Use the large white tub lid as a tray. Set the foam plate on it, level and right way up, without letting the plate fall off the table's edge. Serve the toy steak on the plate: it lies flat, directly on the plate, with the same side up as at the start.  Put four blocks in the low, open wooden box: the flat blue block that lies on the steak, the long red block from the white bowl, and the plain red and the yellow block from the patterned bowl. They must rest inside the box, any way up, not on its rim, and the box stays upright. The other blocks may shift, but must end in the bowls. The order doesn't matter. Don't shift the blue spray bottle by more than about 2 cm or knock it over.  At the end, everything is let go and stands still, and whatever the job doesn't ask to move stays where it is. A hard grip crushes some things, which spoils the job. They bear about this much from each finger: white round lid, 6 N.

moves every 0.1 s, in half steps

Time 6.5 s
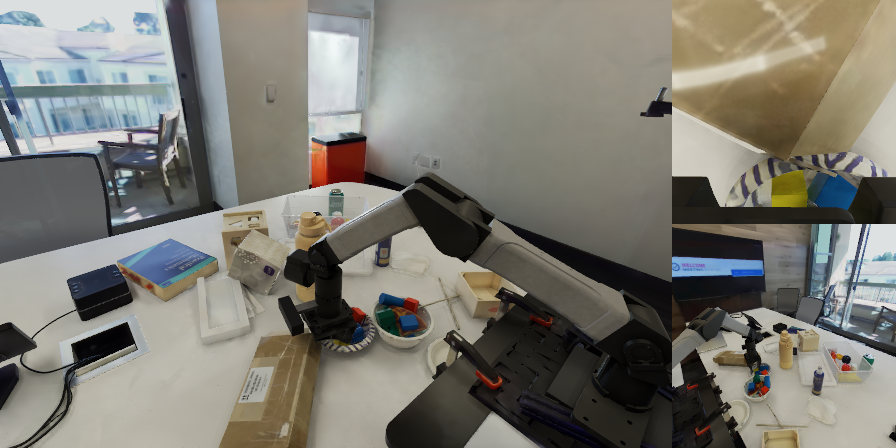C527 R510648392501600502456499590038

R502502498
R502502498
R502500500500500500462
R502500500500500500462
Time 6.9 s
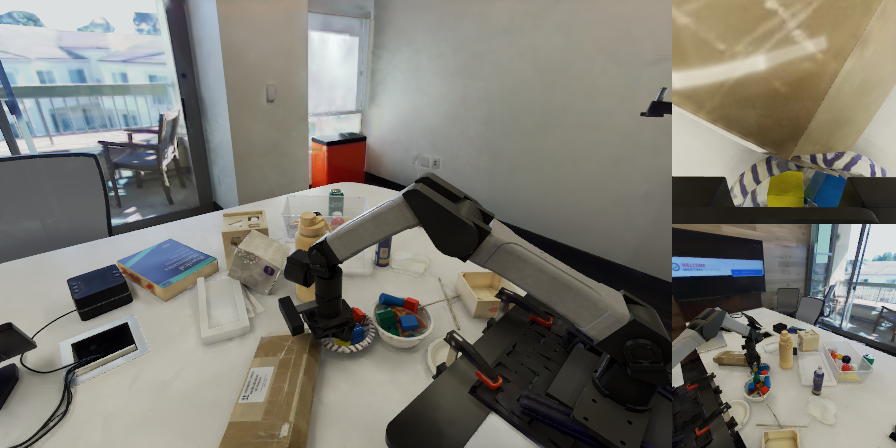C527 R510648392501600502456499590026

R502500500500500500474
R502502500500500500475
R502500500500500500475
R502500500500500500475
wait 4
R492482504502500504490
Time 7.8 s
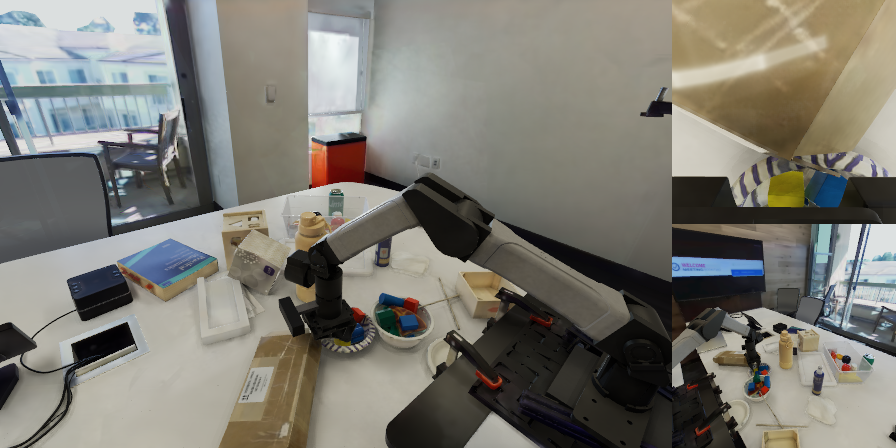C527 R511649392501600502456499590026

R482464508504500508490
R482446504504500508490
R480426500504498508490
R480406498504498508490
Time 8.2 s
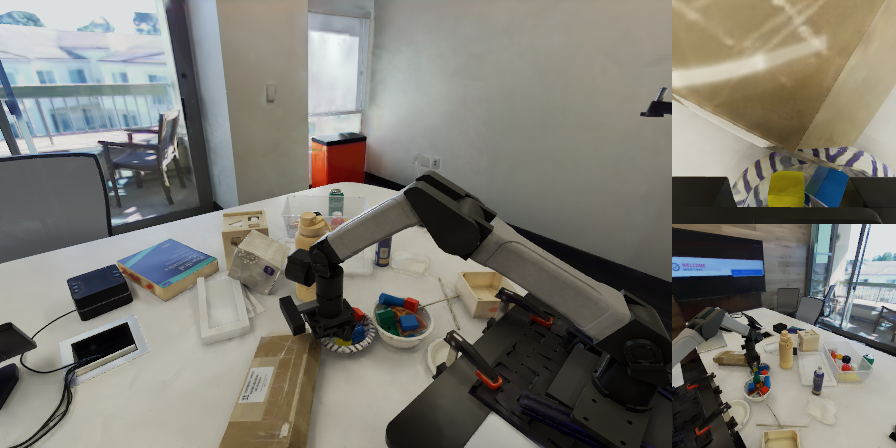C527 R511647391501600502456499590026

R476392496504496508490
R478366496504498508490
R484348496504498506490
R500340502502502506490
